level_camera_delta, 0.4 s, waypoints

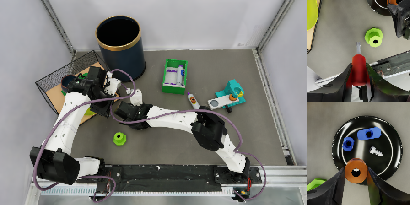R -116 898 418, -17 75 64, 98 8 17, 38. L -231 777 381, 11 96 24, 91 1 -42, 22. Camera 965, -3 87 48, 100 3 0

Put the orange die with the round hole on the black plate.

R508534492499500492462 L500500500499500500478
